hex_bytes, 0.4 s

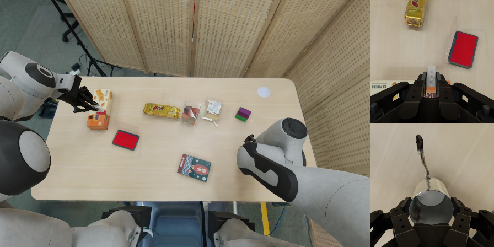R 307 774 169, 0 100 -1, 46 -1 -89, 61. L -415 719 379, 43 90 -1, -2 -1 -100, 13. Camera 887, 1 93 38, 100 -1 0

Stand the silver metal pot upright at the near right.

940A5089D800800800BE79E2A27891800800800FFF
